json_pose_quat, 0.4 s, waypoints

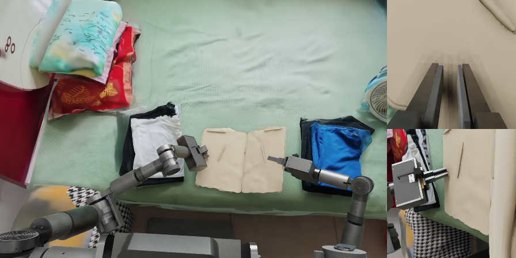R 407 -337 154, 40 77 -51, -4 -54 -84, 79. L 477 -64 9, 26 -53 -81, -90 -44 0, 9. Camera 42 -40 1194, 43 3 -90, 6 -100 -1
{"right": {"position": [0.407, -0.337, 0.154], "rotation": [0.467, -0.860, 0.114, -0.169], "gripper": 0.079}, "left": {"position": [0.477, -0.064, 0.009], "rotation": [0.161, 0.807, -0.503, 0.264], "gripper": 0.009}}

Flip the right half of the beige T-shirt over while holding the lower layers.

{"right": {"position": [0.410, -0.349, 0.138], "rotation": [0.435, -0.877, 0.108, -0.173], "gripper": 0.080}, "left": {"rotation": [0.161, 0.807, -0.503, 0.265], "gripper": 0.008}}
